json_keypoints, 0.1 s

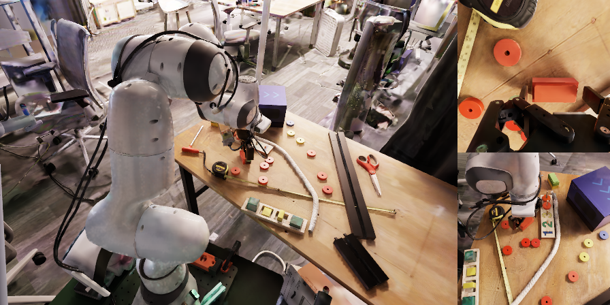R 551 41 11, 0 0 -100, 77 64 0, 81. Camera -183 -295 781, 64 36 -68, 48 -88 -1
{"arm": {"points": [551.6, 41.3, 131.3, 512.5, 8.3, 11.5, 590.3, 73.3, 11.2]}}

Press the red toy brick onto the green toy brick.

{"arm": {"points": [548.3, 41.2, 133.6, 509.4, 8.2, 13.8, 586.8, 73.1, 13.4]}}
